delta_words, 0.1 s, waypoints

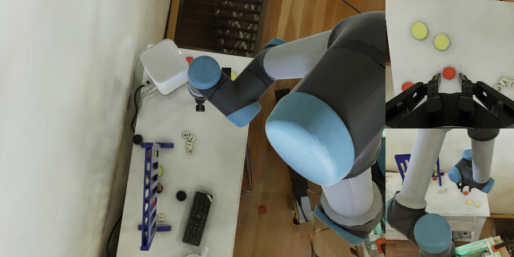R 26 1054 180, 0 100 -1, -3 -1 -100, 40. Camera 1088, 0 100 7, 100 0 0

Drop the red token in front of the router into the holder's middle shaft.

R left 1 down 12 away 1 tipaway 0 open 1
